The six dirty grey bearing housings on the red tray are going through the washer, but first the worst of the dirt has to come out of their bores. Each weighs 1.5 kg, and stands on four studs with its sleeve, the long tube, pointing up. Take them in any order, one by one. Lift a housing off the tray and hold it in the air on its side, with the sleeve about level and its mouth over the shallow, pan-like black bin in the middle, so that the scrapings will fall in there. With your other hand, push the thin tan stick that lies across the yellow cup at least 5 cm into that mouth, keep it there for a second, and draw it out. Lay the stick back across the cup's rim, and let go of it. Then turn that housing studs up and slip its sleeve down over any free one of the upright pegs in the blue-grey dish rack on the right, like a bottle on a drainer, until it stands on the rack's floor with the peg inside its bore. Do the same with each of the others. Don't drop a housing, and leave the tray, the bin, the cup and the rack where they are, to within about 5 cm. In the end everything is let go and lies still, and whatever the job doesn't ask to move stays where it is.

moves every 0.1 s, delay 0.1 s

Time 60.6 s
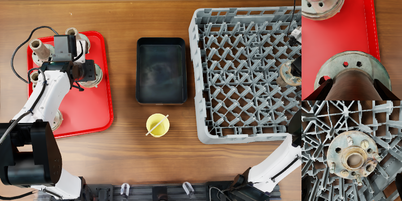C572 R620682338503599515576488564095 L447703344510589545599488504046

R454490493510516518500 L537453504506503472490
R452493493509516520500 L539461499503503471490
R451496493508516522500 L540461500503503469490
R450497493507515523500 L542457501505504468490
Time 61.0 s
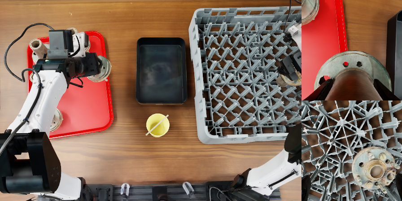C572 R608678337492596528586493551095 L455695344528584547594466505046

R450496493507514524500 L545454500505505467490
R450496493505513525500 L547454498505505466490
R450496492504512527500 L549456494504506464490
R450496492503511528500 L551461489502509464490
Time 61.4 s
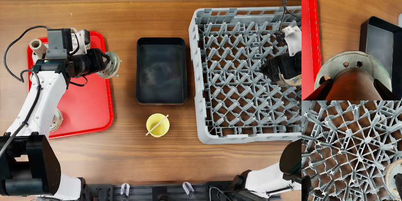C572 R593676335476589538592508539095 L463688346546574550583444506046

R449496492503510528500 L554468482499512463490
R449495491501509528500 L557474478496514463490
R449495490500508529500 L559475476495516463490
R450497490498507530500 L559475474495517462490
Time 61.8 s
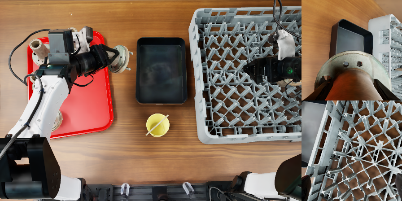C572 R579674333459579546591529531095 L473683347563558551566425504046

R450498490497506530500 L557475473495518462490
R451499489496505530500 L555479470492519462490
R452499488495504530500 L554484468490520463490
R456499487493502531500 L552489467487521465490
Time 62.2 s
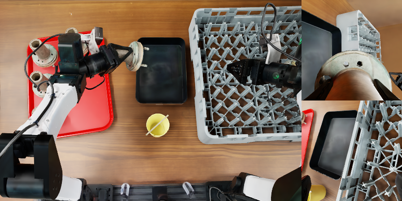C572 R564672332443565551582551527095 L485677346580533551541409495046

R459500487491501531500 L550498467483522467490
R460502487489500530500 L542510469480520473490
R460503486488498530500 L534518473478517479490
R460503486487497529500 L521522481479512487490
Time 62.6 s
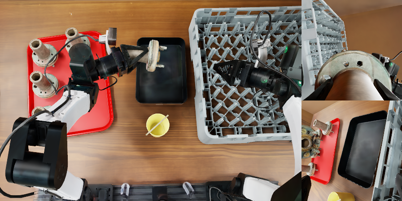C572 R552671330428547550565572526095 L499669341593504537509401487046

R461504485485496529500 L511520489482507493490
R461506483483495529500 L505517495487503497490
R462507482480494528500 L503514498492501499490
R461510481477493527500 L502513499495500500490
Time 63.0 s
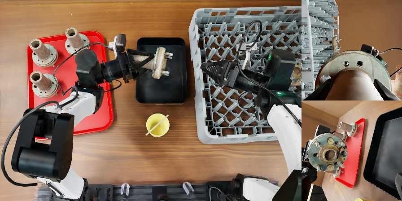C572 R540670329415528546543586527095 L503671337596500529500400500046

R463511482475492525500 L502513499496500500490
R474517485474494518500 L502512499497500500490
R479522488473495515500 L501511500
R481519491479495512500 L501506500
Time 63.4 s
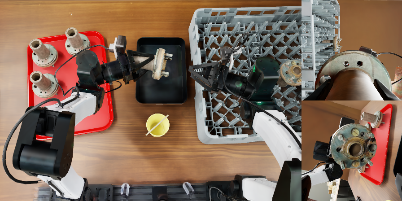C572 R529668326407511536520596521095 L503673337596501529500400503046

R480519492480495510500
R484520493480496509500 L501497500
R488517494485498506500 L501498500
R491518495486498505500 L501498500
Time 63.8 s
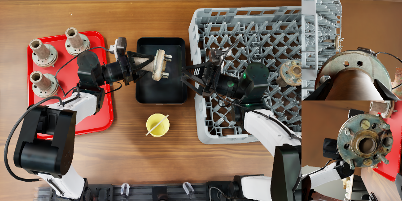C572 R523669324405504530508599512095 L503675337596502529500400504046

R492517496488498504500
R492517497489499504500
R491517496489499503500
R491517496489499503500
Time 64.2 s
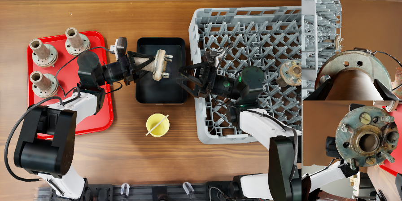C572 R520669323404501526503600507095 L503675337596501529500400504046

R494516498491500502500
R498516500492501501500
R500515500493501500500
R500514500495502500500
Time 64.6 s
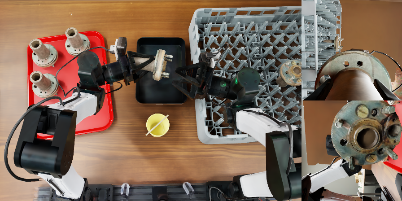C572 R518670322403500524500600502095 L503675337596501529500400504046

R500513500496502499500
R500514500496502499500
R500512500497501499500
R500508501
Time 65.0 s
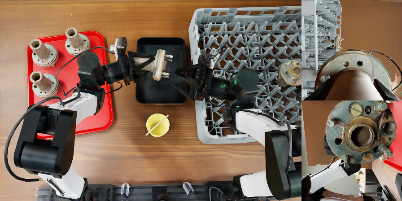C572 R518672322403501524500600499095 L503675337596501529500400504046

R500503501
hold
hold
hold
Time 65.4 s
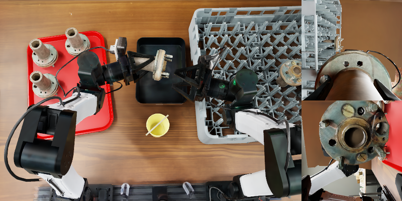C572 R518673322403501525501600498095 L503675337596501529500400504046

hold
R498501500 L504499498500501500490
R495502499 L508499495501502500490
R493502499 L512499493501504500490
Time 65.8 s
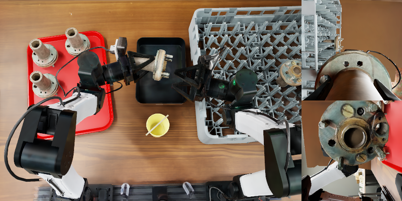C572 R517673322403501525501600498095 L504675337596501529500400504046

R492501500 L515499491500504500490
R492500501501502501500 L515499491500504500490
R493499501 L513499491500504500490
R496500503 L512499492500504500490
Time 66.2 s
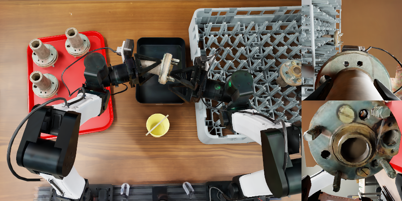C572 R514674321403501524501600499095 L509675334597501524500400504046

R499500504498503500500 L511499492500504500490
R502500506499503500500 L511499492501503500490
R505499506499503500500 L511499492501504500490
R508497507500503501500 L509499493500503500490
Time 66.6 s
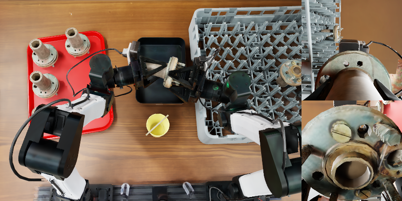C572 R514674322404502527501600498095 L513675331598501520501400504046

R510497508500504501500 L508499493500503500490
R508497506 L505499496
R509498507500503501500 L504499496500502500490
R510498507500503501500 L505499495500503500490
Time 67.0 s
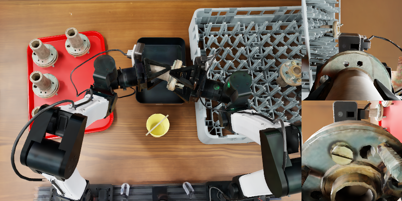C572 R515674323404502528501600498095 L515675329598501518501400504046

R510498507500503501500 L505499495
R511498506499503500500 L506499494500503500490
R511498507499503500500 L506499493500503500490
R510498506 L505499495
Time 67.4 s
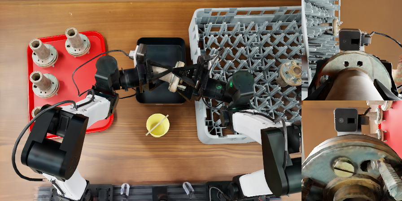C572 R517674324405502530501600498095 L517675328599502516501400504046

R508496505 L503498496
R506496504 L502498496
R505496503 L501498497
R505496503 L501498497
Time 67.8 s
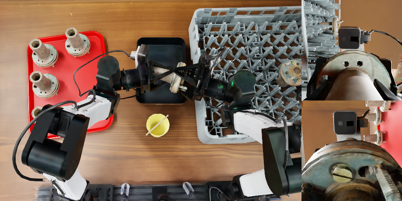C572 R518675325405502531501600498095 L518675327599502516501400504046

R505496503 L501498497
R504496503 L500498497
R502496502 L500498498
R500496501 L500498498
R500496501 L499498499
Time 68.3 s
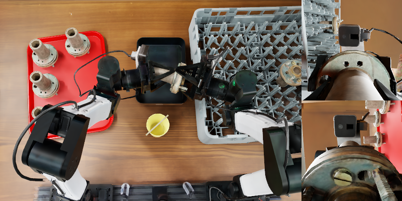C572 R519675325405502532501600497095 L518675327599502515501400504046

R500496501 L499498499
R500496501
R500496501
R500496501
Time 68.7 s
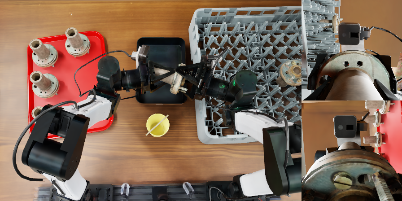C572 R519675325405502532501600497095 L518675326599502514501400504046

R500496501
R500496501
R500497501
R500498501
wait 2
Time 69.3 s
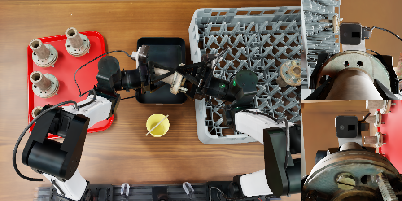C572 R519674325405502532501600498095 L518675326599502514501400504046

R500499501501500500460
R500499500501500500460
R500499500501500500460
R500499500501500501460
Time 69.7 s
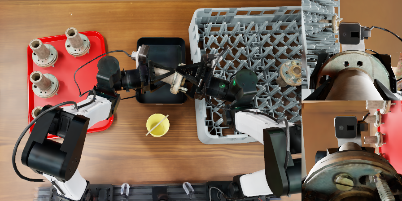C572 R519674325405502532501600497093 L518675326599501514501400504046

R500499500501500501460
R500498500 L500504500500500500523
R500497500 L501509500498501500523
R500497500 L501509500497501500520
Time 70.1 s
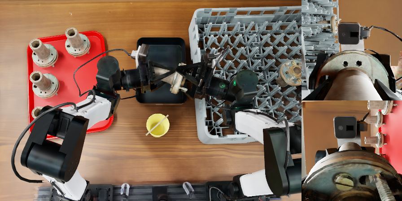C572 R519674325405501532501600499093 L518673326599500514500400500057

R499496500 L501516502495500501500
R500496500 L500516502495500501500
R500496500 L500516502495500501500
R499496500 L501516502496500501500
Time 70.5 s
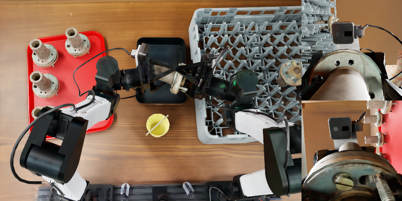C572 R519674325405501532501600498093 L518672326599500514500400500066

R500496500 L501516501496500501500
R500497500 L501517501496500502500
R500497500 L500517502495500502500
R500497500 L500516502496500502500
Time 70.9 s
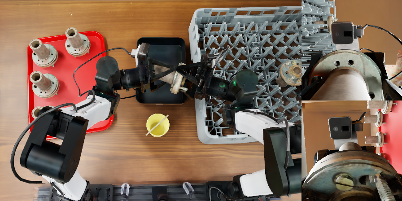C572 R519674325405501532501600497093 L518672326599499514499400499066

R499496500 L500515501496500502500
R499495500 L501513500497500502500
R499495500 L501512500497500501500
R499495500 L500511500497500501500
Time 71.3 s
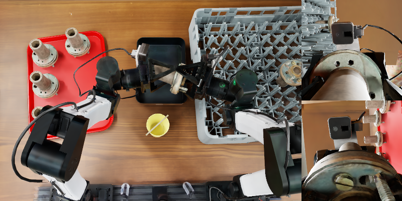C572 R519674325405502532501600496093 L518672326599499514499400500067

R499495500 L500511501496500502500
R499495499 L500511500496500502500
R500495499 L500510500497500501500
R500496499 L500507501
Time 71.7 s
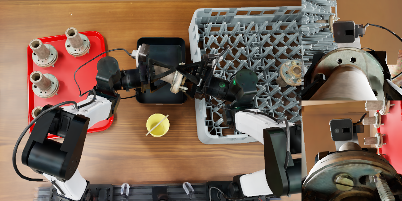C572 R519674326406502534501600495093 L518673326599500513500400501067

R499496498 L500506501
R499496498 L500503500
R499496498 L499502500
R500497499 L499502501
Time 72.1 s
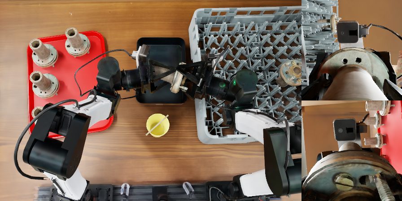C572 R519674326406502534501600496093 L518674326599500513500400501067

R500497499 L500502500
R500497499
R499498499
R499498499
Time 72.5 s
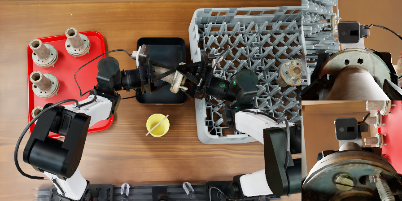C572 R519674326406502533501600496093 L518675326599500513500400502067

hold
R500498500
hold
hold
R500498500
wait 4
L492500501499500500525
L485500502499500500525
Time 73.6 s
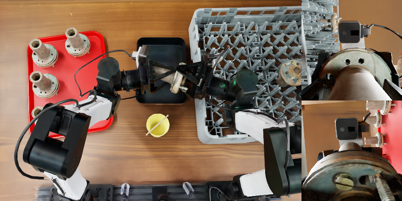C572 R519674326406502533501600496093 L518675326599500513500400502073

L478499500500499500512
L472498499
L469495490501497500500
L468490484503495500500
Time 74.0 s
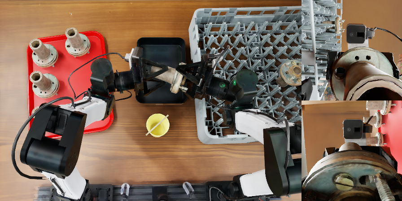C572 R519674326406502533501600496093 L512678327599502516501400506091

L470486478506494501500
L472485477509494503500
L478491476513495509500
L484495476518497515500
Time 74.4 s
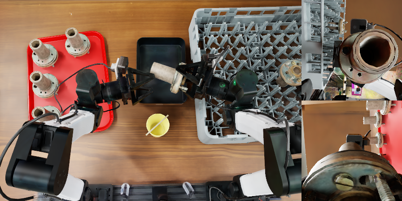C572 R519674326406502533501600497093 L502679319597505522503400509091

L488494477525499519500
L488493479531499521500
L489496481533499522500
L490500482532499522500
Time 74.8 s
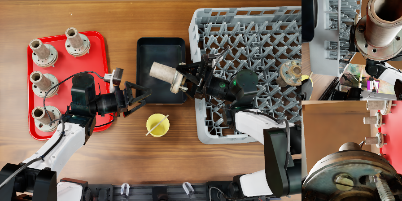C572 R519674326406502533501600497093 L499681310595522523522402502091

L493504483529500523500
L496506484526502523500
L498506488525506523500
L498505491523508523500
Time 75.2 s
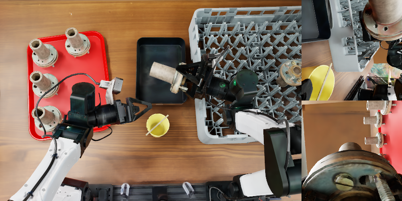C572 R519674326406502533501600497093 L496684302589537528543411483091

L499502494523510523500
L501493498525511522500
L502489500526511522460
L502491499525511522460
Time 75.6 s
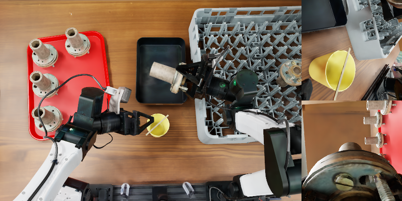C572 R519674326406502533501600497093 L496690296580555523560426468081

L501493499524511522460
L501494499523510522474
L501494500522510521485
L500493500521510521500
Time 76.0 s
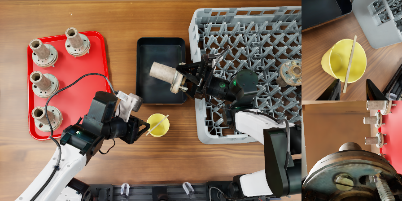C572 R519674326406502533501600497093 L497694292569569522569447450028

L500493501521509521500
L501492501520509520500
L500489505517506514500
L499488507515504512500
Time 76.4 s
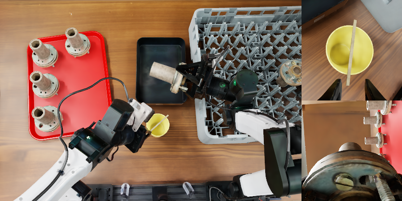C572 R519674326406502533501600497093 L498697288556580523570470436027

L499488506514504511500
L501489503513505511500
L502489504512504509500
L502489504511504509500
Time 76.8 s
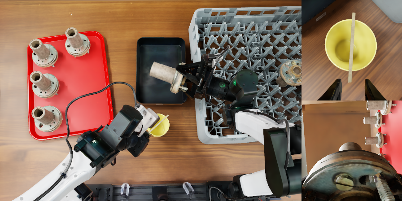C572 R519674326406502533501600497093 L498699286547584527569484430027

L502490504511504510500
L502489505510503508500
L502488507508501504500
L501486508506500501500
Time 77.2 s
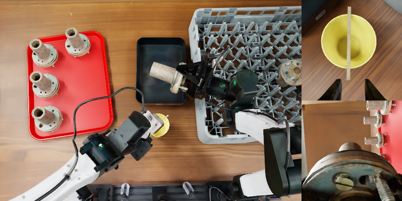C572 R519674326406502533501600497093 L498700285540586531567495426027

L502486507505500500500
L503486506504501500500
L503486505504501499500
L504488504503501499500
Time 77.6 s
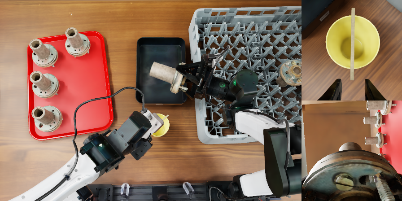C572 R519674326406502533501600497093 L497699286539586533567498426027

L502493502
L501495501
L500498500
hold
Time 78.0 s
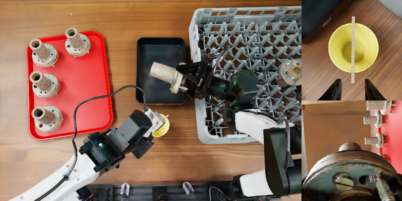C572 R519674326406502533501600497093 L498697287539585534567499426027

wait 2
L498507499498500502500
L496514498497500504500
L496516498496500504500
L496520498495500505500
L496521499495500506500
L497522499495500506500
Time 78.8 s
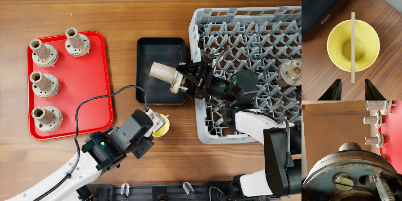C572 R519674326406502533501600497093 L498699287537587532566499425027

L497519499496500504500
L498516500496499504500
L498516500496499503500
L499518500496499504500
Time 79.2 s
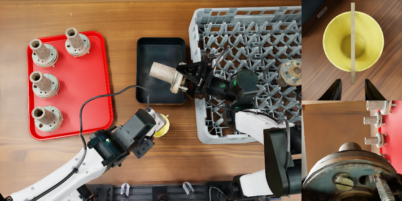C572 R519674326406502533501600497093 L498703287534590529566499425027

L499516501497499503500
L499513501497499502500
L498509501
L498508500
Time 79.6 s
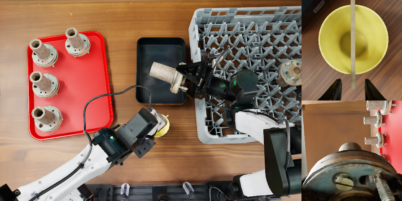C572 R519674326406502533501600497093 L498705287532591527566499425027

L499507500
L499507500
L499507500
L499506500
L499505499
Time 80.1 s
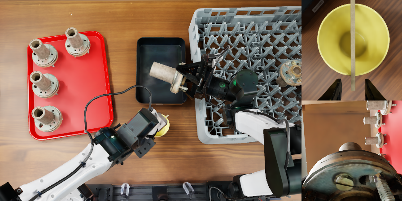C572 R519674326406502533501600497093 L498706287531591527566499425027

L499504499
L498504499
L498503498
L497503499
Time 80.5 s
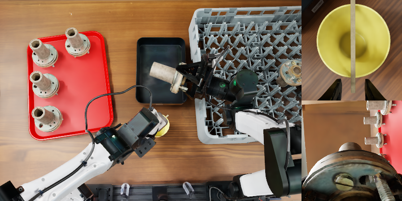C572 R519674326406502533501600497093 L498706287531591526566499425027

L497503499
L498503499
L499502499
hold
hold
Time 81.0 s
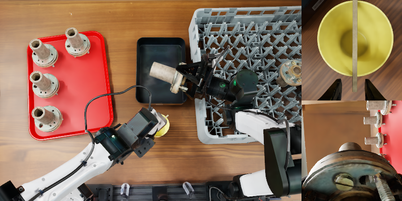C572 R519674326406502533501600497093 L497707287530592526566499425027

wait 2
L500500499500500500474
L500500499500500500474
L500500500500500500492
hold
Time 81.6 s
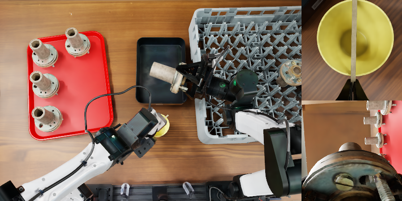C572 R519674326406502533501600497093 L497707287530592526566499425004

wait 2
L500490500503500498498
L500480499505500495498
L496469503508502493498
L493463506509504492498
L484469516508510497498
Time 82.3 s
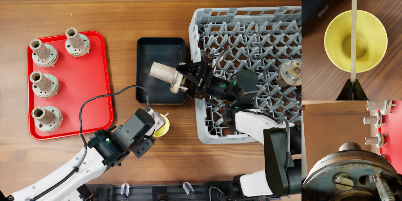C572 R519674326406502533501600497093 L497702288535589531566500425004

L480474524506515500498
L481474528506519501498
L486471530508523501498
L486472529508525501498
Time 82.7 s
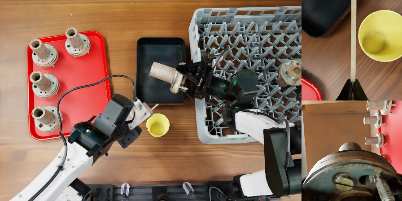C572 R519674326406502533501600497093 L487697295536588531561503421004

L485473529508525502498
L485472531508526502498
L485472533509527502498
L487474531509525501498
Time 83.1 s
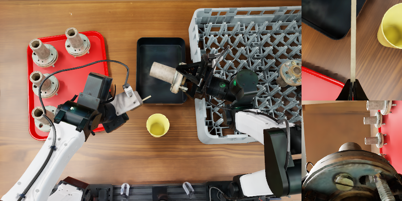C572 R519674326406502533501600497093 L479692304537589526546507411004

L488474532510527501498
L488473534510528502498
L493477528509523501498
L496477530511524500498
